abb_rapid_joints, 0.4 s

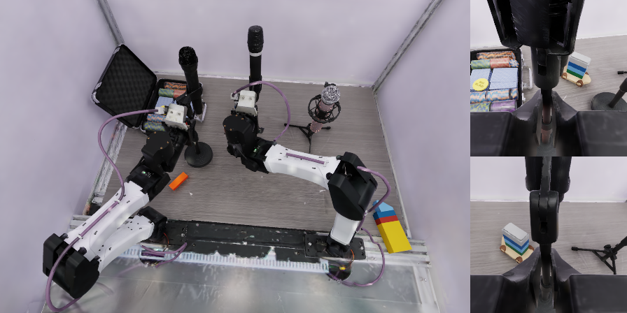R joints 58 105 76 18 71 2, 371 4 242, 98 -20 -7, -19 -97 16, 12. L joints -27 44 31 11 -15 -2, 305 199 255, 98 -20 -5, -20 -98 3, 11. Camera -165 33 912, 47 2 -88, 7 -100 1
T_ROB_R: MoveAbsJ [58.5,105.1,76.1,17.7,70.5,1.5], vmax, fine, tool0;
T_ROB_R: g_MoveTo 11.6;
T_ROB_L: MoveAbsJ [-27.0,44.1,30.6,11.5,-15.3,-2.1], vmax, fine, tool0;
T_ROB_L: g_MoveTo 11.0;

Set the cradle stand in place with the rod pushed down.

T_ROB_R: MoveAbsJ [57.1,85.9,57.7,25.2,67.3,0.2], vmax, fine, tool0;
T_ROB_R: g_MoveTo 0.0;
T_ROB_L: MoveAbsJ [-41.5,54.7,32.4,20.5,-46.4,-2.3], vmax, fine, tool0;
T_ROB_L: g_MoveTo 0.0;
